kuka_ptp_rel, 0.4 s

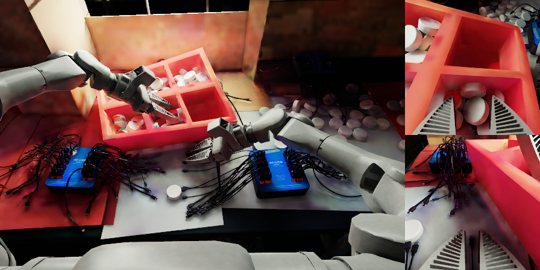R joints -41 -48 -65 -86 34 -11 47, 518 20 41, 10 81 -58, 99 -13 0, 21. L joints -3 42 110 -65 -62 12 -47, 663 83 121, 22 -63 -74, -95 -31 -1, 58. Camera -34 -32 801, 65 0 -76, -2 -100 -2

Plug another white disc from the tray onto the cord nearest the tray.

R: PTP_REL {A1 0.05, A2 0.11, A3 0.11, A4 0.20, A5 -0.09, A6 0.14, A7 0.22}
R: GRIP(22.0)
L: PTP_REL {A1 0.11, A2 -0.14, A3 -0.02, A4 0.16, A5 -0.04, A6 -0.08, A7 0.04}
L: GRIP(57.3)
